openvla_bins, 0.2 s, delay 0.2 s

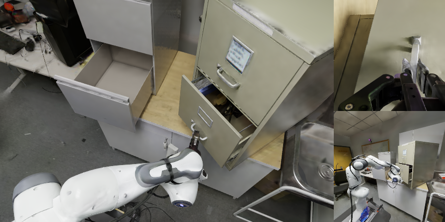R 133 104 996, 24 -62 75, 13 -74 -66, 15. Camera 1104, 1 -56 -83

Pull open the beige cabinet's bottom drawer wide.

115 135 123 128 124 123 0
